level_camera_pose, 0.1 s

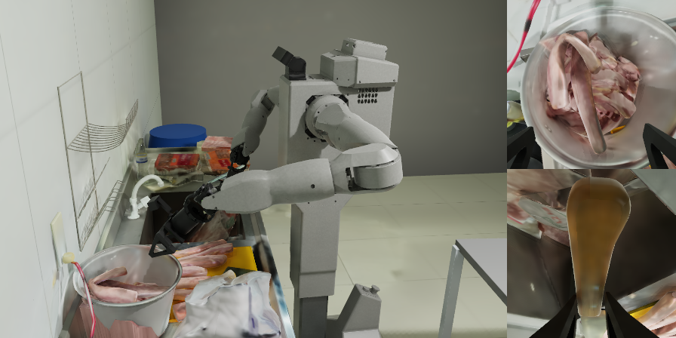R -121 858 1921, -28 92 -28, 68 -1 -73, 23. L -260 651 1176, -70 70 10, 16 1 99, 88. Base. Camera 950, 0 34 94, 100 0 0
R470715730472592472568499427023 L435663544430570510516501599088 B500500500

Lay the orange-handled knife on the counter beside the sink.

R466716743470592475563499422016 L435663544430571510516501599090
